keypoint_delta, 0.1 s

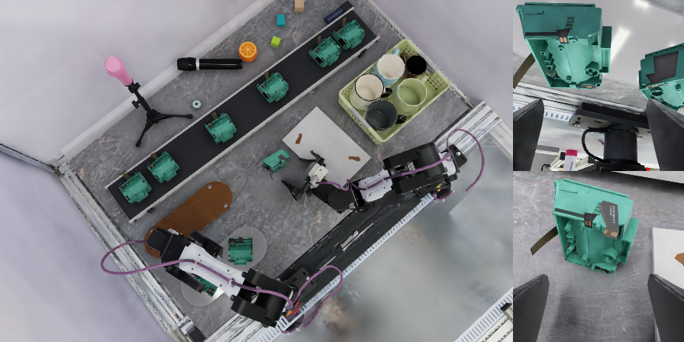R 109 1352 263, -78 14 61, 62 -2 79, 83. L -137 1316 -29, 8 99 -15, 52 9 85, 82. Camera 1402, 0 98 19, 100 0 0

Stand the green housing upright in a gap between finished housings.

R500500500497500496503500503 L492499492500501502493498496
